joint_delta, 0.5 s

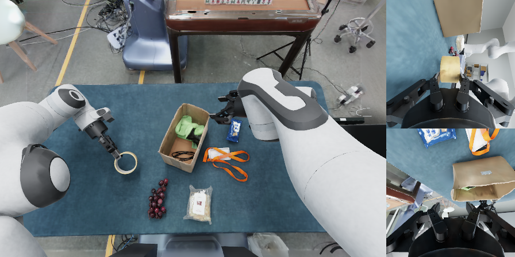R joints 10 11 -5 -124 71 139 22, 611 -98 230, 32 64 -70, -90 44 0, 70. L joints 16 49 3 -88 -24 73 31, 454 294 91, -67 -62 -41, -32 -25 91, 49. Camera 250 -20 880, 39 1 -92, 3 -100 0

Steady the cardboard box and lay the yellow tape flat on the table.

R500501500501500500501501 L504542500530492496485460
